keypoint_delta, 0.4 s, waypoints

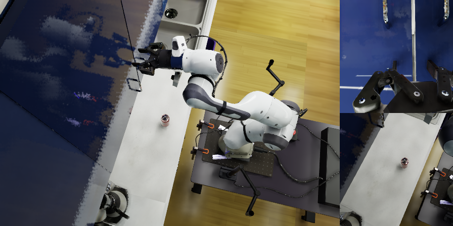R -131 906 597, -90 34 29, -30 1 -95, 65. Camera 1711, 0 93 37, 100 0 0

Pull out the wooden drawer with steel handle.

R500501504507502520493502480
